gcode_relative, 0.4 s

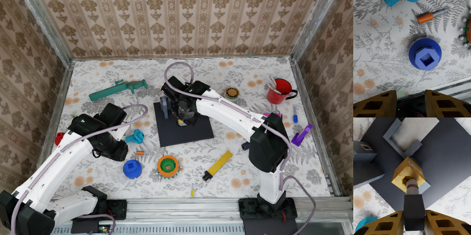R 314 -13 145, 30 6 -95, -54 -81 -23, 18. L 160 224 164, 11 -4 -99, -32 -95 0, 25. Camera -161 0 965, 50 2 -87, 0 -100 -2

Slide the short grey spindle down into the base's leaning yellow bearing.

T1 G91 G1 X-0.8 Y-0.3 Z-0.9 A-0.2 B0.2 C0.0 S0.0
T2 G91 G1 X0.0 Y0.0 Z0.0 A0.0 B0.0 C0.0 S24.6
